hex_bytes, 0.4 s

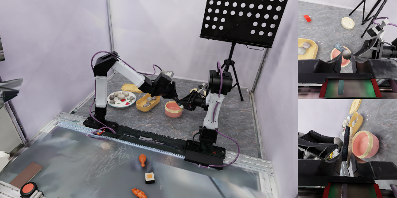R 195 710 1016, -79 17 59, 36 90 24, 32. L 156 672 1043, 60 37 71, 80 -29 -52, 31. Camera 817, 0 56 83, 100 0 0

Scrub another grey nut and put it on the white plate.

7CC8127F78067CE83FFFF8F866490990785B790FF4
